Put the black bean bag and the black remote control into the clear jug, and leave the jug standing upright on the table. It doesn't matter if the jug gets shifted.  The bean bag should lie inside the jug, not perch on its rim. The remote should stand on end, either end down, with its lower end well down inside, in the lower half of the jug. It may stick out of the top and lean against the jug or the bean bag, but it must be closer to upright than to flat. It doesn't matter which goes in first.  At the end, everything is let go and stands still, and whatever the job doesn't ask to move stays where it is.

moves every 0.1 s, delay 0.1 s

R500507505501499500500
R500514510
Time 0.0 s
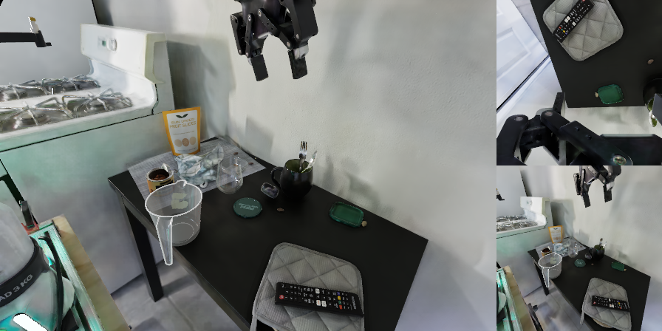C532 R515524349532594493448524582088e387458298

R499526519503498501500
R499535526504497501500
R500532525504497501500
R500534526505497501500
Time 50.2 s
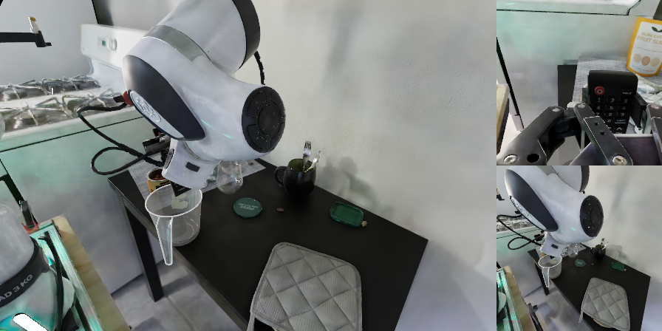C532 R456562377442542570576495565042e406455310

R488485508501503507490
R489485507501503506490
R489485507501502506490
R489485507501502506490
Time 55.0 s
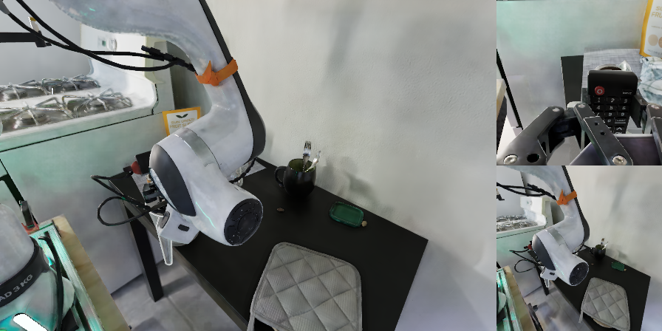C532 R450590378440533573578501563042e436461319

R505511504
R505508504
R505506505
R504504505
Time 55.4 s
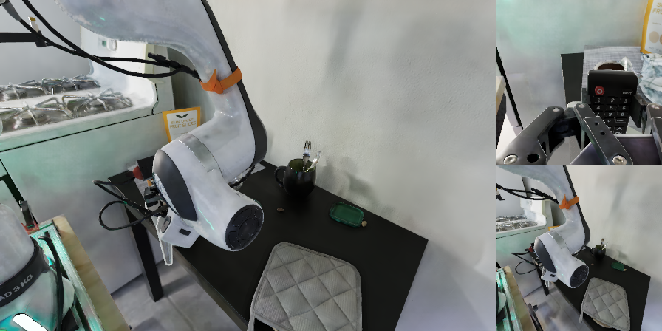C532 R450592378440533573577501563042e438462320

R504504505499502498490
R502503504
R501502503
R499501502
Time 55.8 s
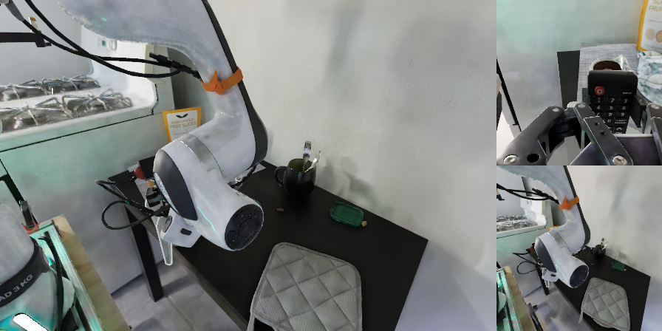C532 R452593379442534574578500562042e438462321

hold
hold
hold
hold
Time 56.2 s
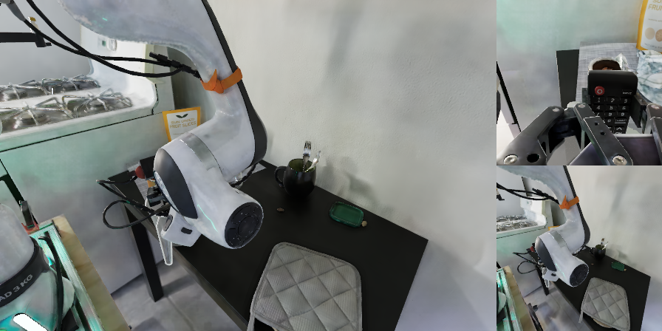C532 R452593379442535574578500562042e438462321

hold
R499499499500501500528
R499499499500501500528
R500499499500501500528
R500499499500500500520
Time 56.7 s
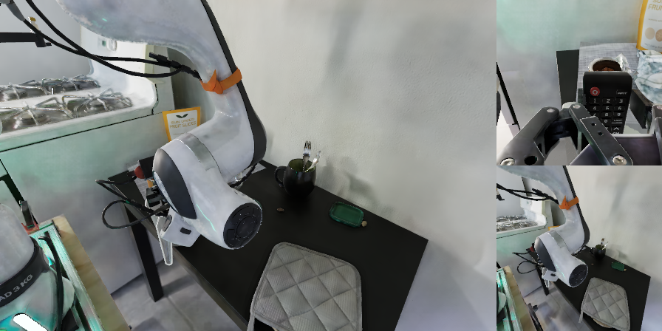C532 R451593379442534574579500562054e438462321

R501499499500500500511
hold
hold
hold
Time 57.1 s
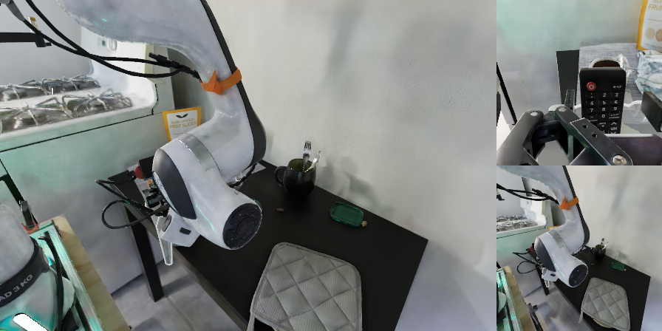C532 R451593379442534574579500561070e438462320

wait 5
R504496493
R509493486
R517484475
R523474467
R526463466
R525456467
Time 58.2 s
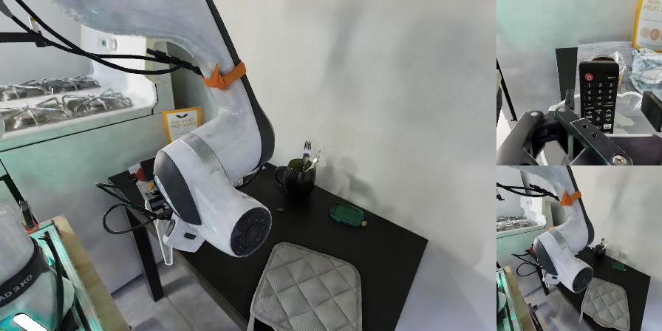C532 R456590373443535575579498561070e436461318

R519458474
R513463479
R506475487499498502500
R501486492499498503500
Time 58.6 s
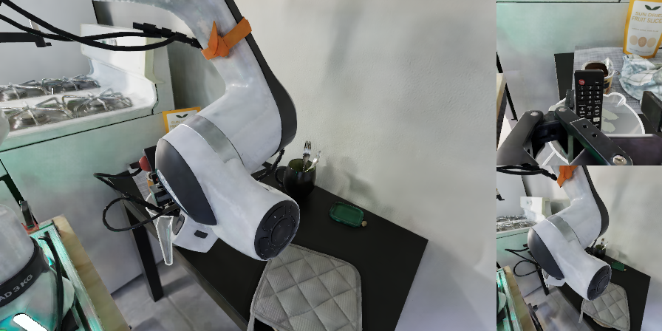C532 R463579366444535575580497560070e430458313

R498493495499498503500
R497497496499498503500
R497498496499498503500
R497498496499498503500
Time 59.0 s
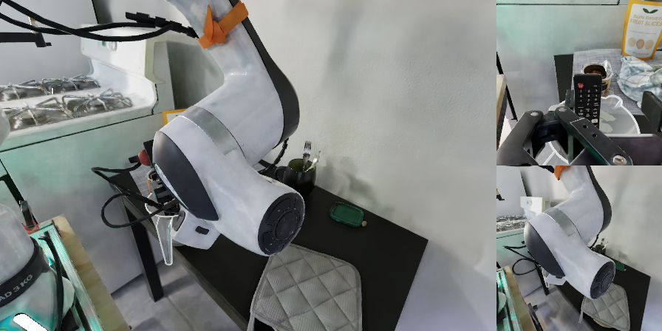C532 R463577365444535575580497560070e428458313

R498498497499498503500
R500499498
hold
hold
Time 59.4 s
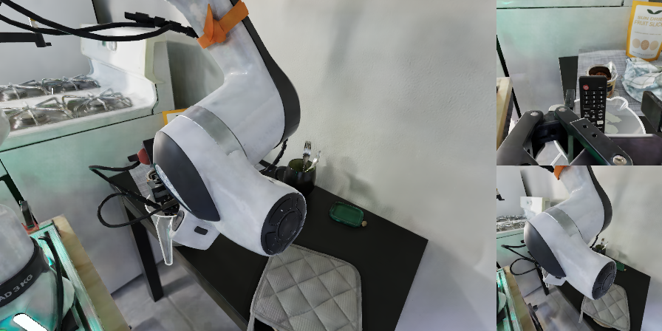C532 R463576364443534574579500561070e428458313

hold
R501502501
R500502501
hold
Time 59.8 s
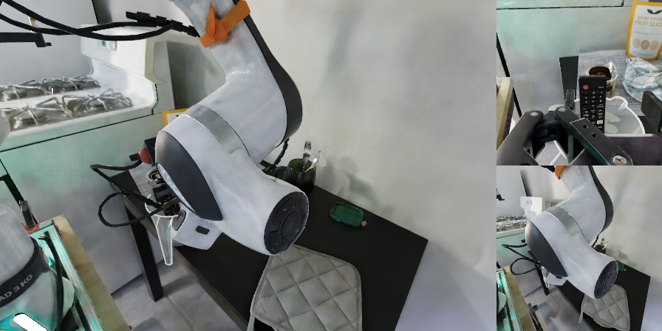C532 R463576364442534574579500561070e428458313

hold
hold
hold
hold
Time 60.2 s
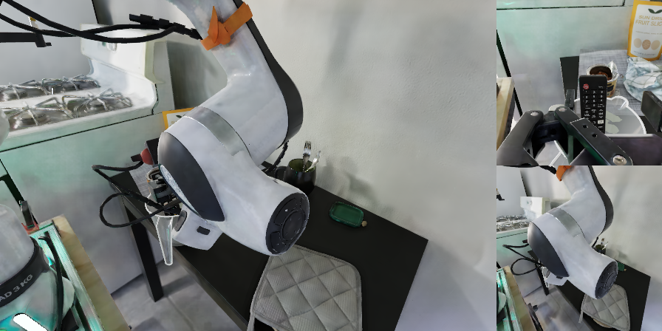C532 R463576364442534574579501562070e429458313

hold
hold
hold
hold
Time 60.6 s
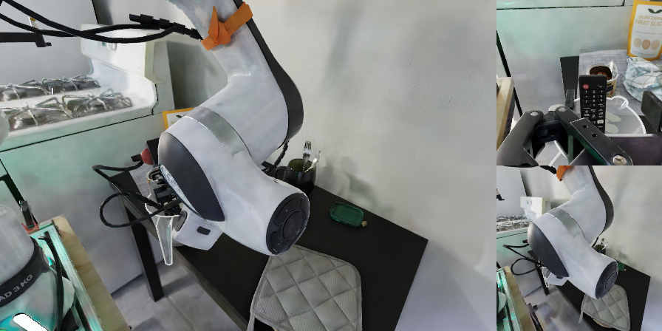C532 R463576364442534574579501562070e429458313

hold
hold
hold
hold
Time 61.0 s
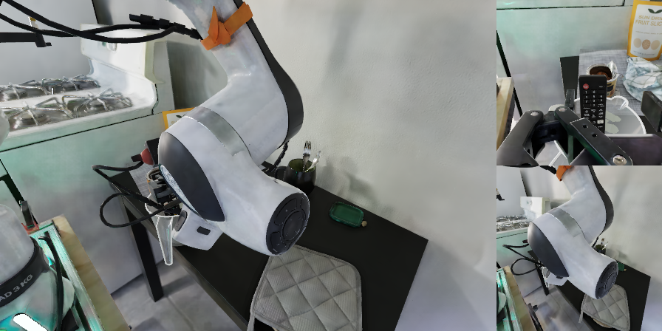C532 R463576364442534574579501562070e429458313

hold
hold
hold
hold
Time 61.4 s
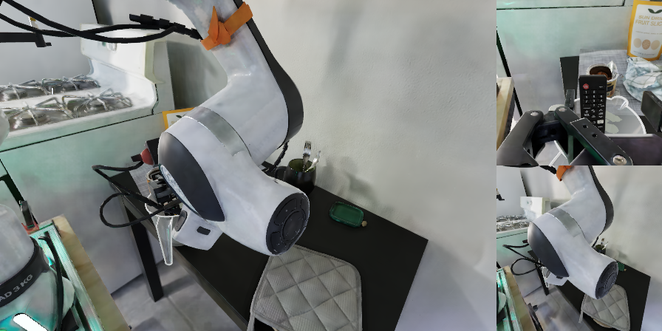C532 R463576364442534574579501562070e429458313

done
